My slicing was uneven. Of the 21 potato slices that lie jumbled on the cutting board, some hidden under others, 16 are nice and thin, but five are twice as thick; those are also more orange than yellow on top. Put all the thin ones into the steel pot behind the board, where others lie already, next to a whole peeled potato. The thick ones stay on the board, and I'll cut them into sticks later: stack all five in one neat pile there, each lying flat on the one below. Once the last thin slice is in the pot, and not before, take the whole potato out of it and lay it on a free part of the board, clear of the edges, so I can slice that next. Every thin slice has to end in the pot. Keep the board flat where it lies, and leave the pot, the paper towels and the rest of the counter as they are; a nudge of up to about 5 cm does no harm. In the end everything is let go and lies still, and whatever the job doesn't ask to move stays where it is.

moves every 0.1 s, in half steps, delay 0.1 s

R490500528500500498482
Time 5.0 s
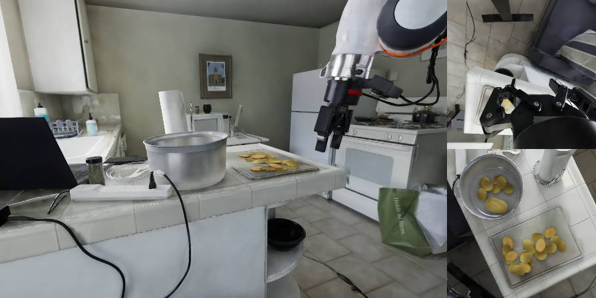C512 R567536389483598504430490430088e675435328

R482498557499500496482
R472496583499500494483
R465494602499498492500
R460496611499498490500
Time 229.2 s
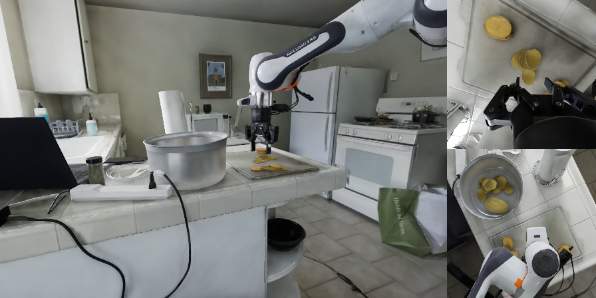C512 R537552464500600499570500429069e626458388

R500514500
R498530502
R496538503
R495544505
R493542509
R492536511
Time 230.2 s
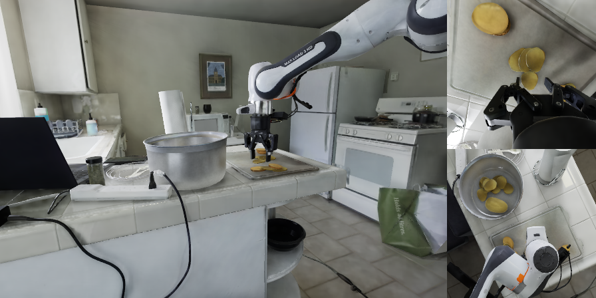C512 R537560464500600497570498429069e625461390

R498516510506500501500
R499518510506500499500
R501514508506500499496
R501512508506500499500
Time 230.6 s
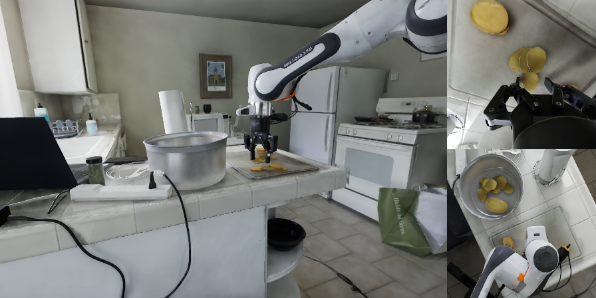C512 R537561464500600497570498429069e625461390

R501512508506500499489
R505512505506500499492
R505514505506500499486
R508516501506500497492
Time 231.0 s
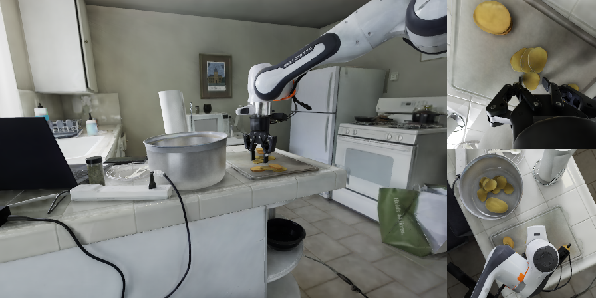C512 R536561464499600498570499429058e625461390

R510516501506500497486
R512518498504500497493
R512518498504500497485
R510520499504500497490
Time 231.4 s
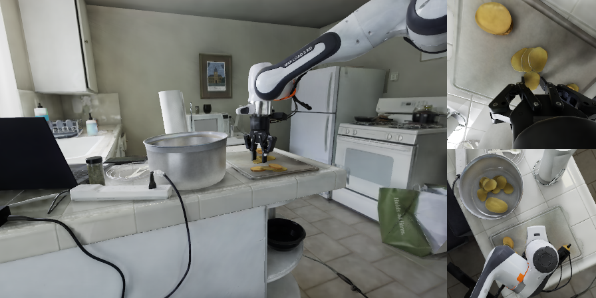C512 R536560464499600498570500429045e625461390

R510520499504500497490
R510520499504500497490
R512520498
R512520498
R510520499
R510520499
R512520498
R508512501
R507504503
R505486503
R505468505
R505458505
R505448505
R505446505
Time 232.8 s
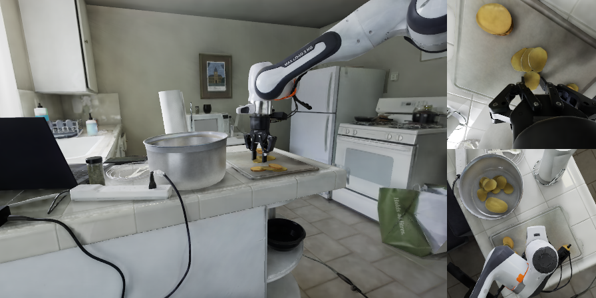C512 R536559465499600499570500429045e625460389

R503450504
R502462502
R502470502
R500476500
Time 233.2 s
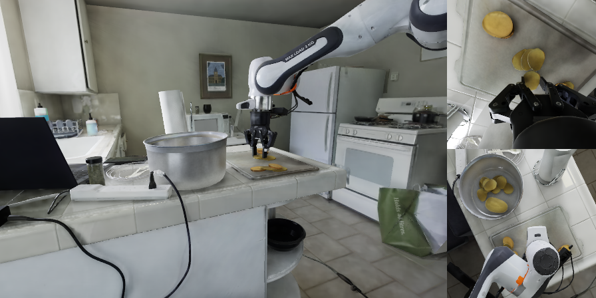C512 R536555465499600499570500429045e625459389

R500476500
R500476502
R500476502
R500478502
R500484500
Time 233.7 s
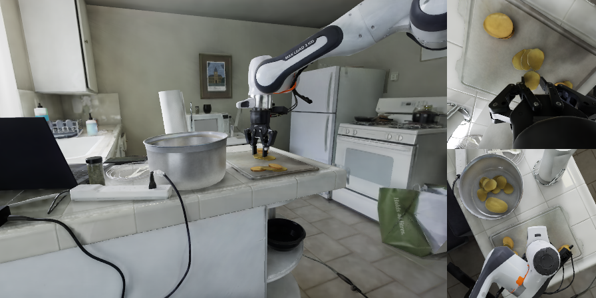C512 R536554465499600499570500429045e625459388

R500492500
hold
R502504502
R503504504
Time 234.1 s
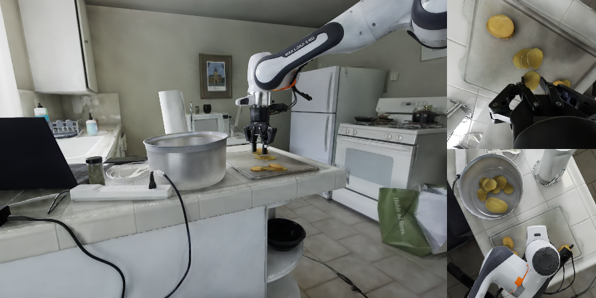C512 R536552465500600500570500429045e625459388

R502504502
hold
hold
hold
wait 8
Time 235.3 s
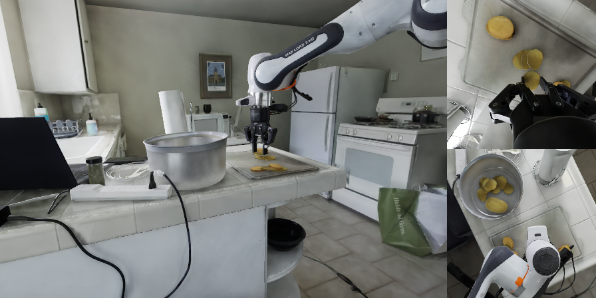C512 R537552465500600500570500429045e625459388

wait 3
R474468486503500504490
R447436469503500508490
R425404457506500513490
R416382450506500515490
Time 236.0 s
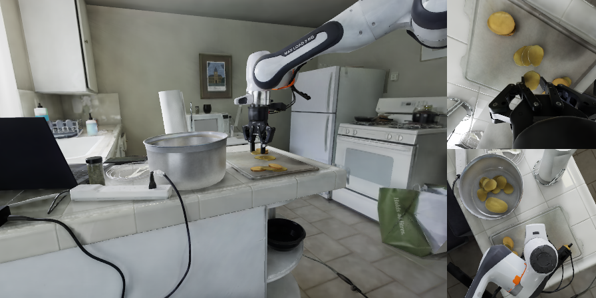C512 R531548462498600502570503429045e625458386

R415376446504500516490
R419380445502500514490
R413394442502500514490
R406406441500500514490
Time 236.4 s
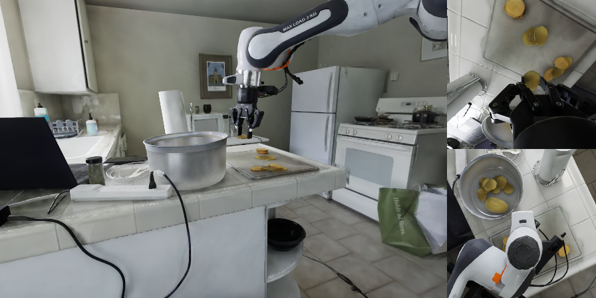C512 R518531454490599507570511429045e623455381

R407430443500500514490
R411448447500500512490
R416464454499500510490
R415480458499500510490
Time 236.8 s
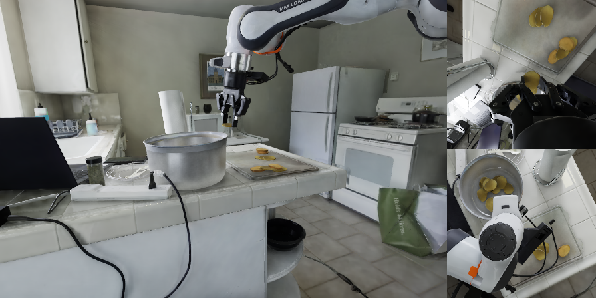C512 R506522445485598508569517430045e620455378

R410490463499500510490
R410496465499500510490
R406506465502500512490
R404516466502500512490
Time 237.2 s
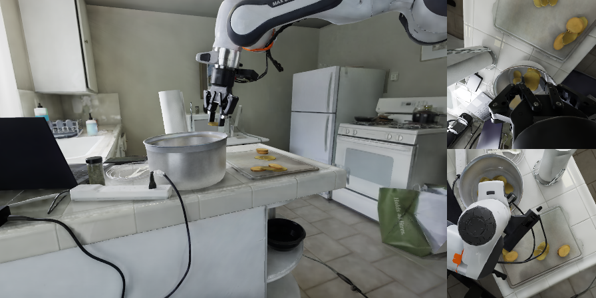C512 R495520438481598509568520430045e615458377

R406520467502500512490
R411534471504500514490
R415544474504500514490
R422550477504500514490
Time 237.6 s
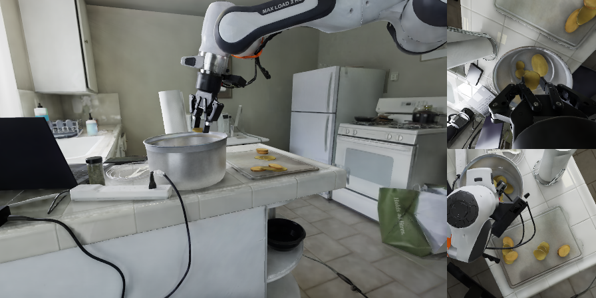C512 R483525431477597510567524430045e610463376

R433560482502500512490
R439566485501500510490
R446568490503500508490
R461548496503500508490
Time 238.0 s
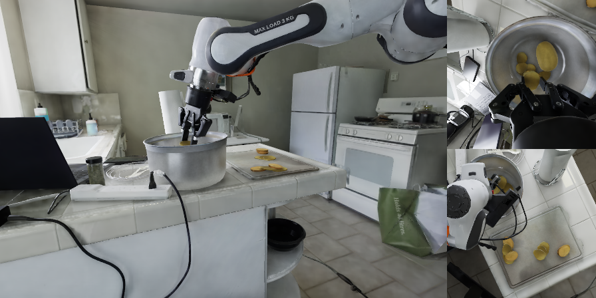C512 R473537425472595511566527430045e605468376

R465540499503500506490
R472532500
R474528502
R474524502
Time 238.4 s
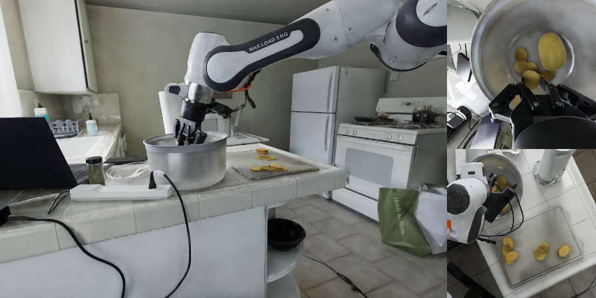C512 R471544424472595512566528431045e602471376

R474520504
R475516506
R475512508
R475510508
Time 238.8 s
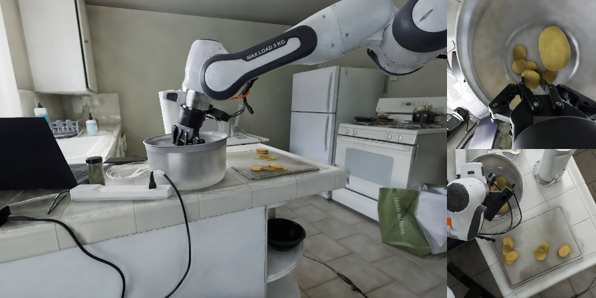C512 R469548422472595512567528431045e601474376

R477506507
R479508507
R479508507
R481506509
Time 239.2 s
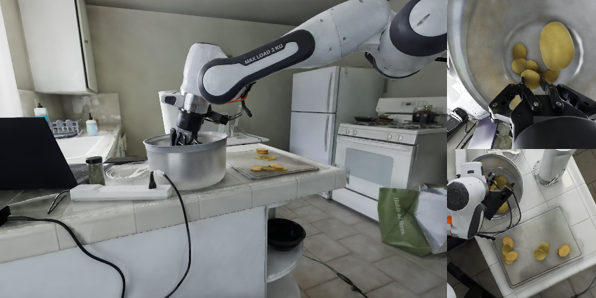C512 R468550422472595512566528431045e600475376

R481502511503502504514
R483498511503502504512
R483496511501502504512
R485494510
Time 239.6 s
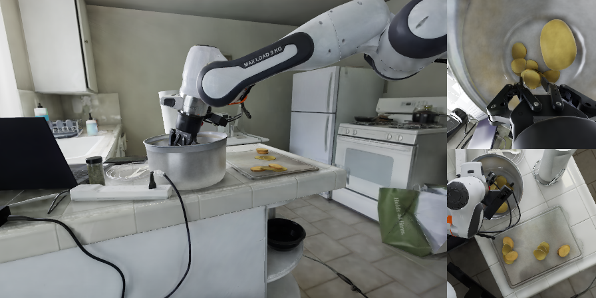C512 R467551422472595512566528431055e599476375

R485494510
R487496510
R491500505
R494500503
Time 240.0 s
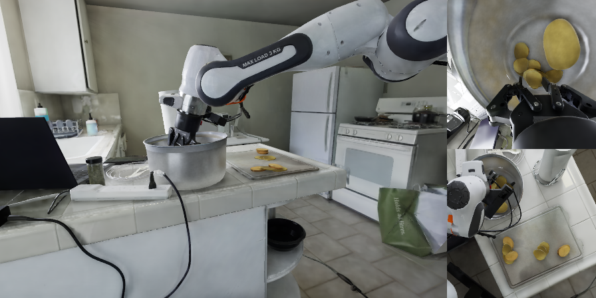C512 R466550423470595512565530430056e599477376

hold
hold
hold
R504500497
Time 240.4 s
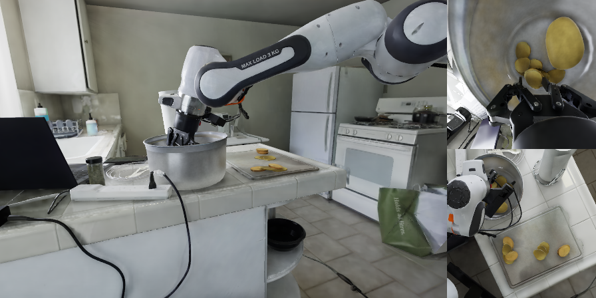C512 R465550423470595512565530430056e598478376

R504500497
R504500497
R504500497
R504500497
R504500497
R504500497
R504500497
R504500497
R504500497
R504500497
R504500497
R504500497
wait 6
R522460509
R539418520
R557390530496512499500
R570378536490526498500
R579390539485538496517
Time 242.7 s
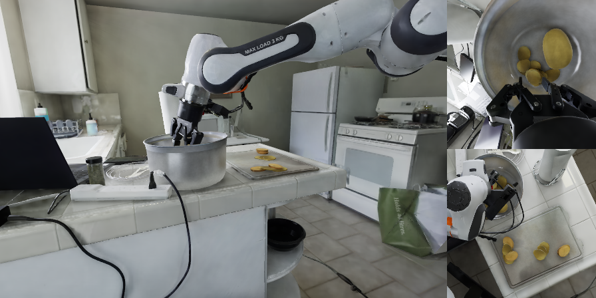C512 R471538426471595512563528427056e602472376

R583406542483546494517
R581436544485548494516
R580456547485546496500
R567474541488538498500
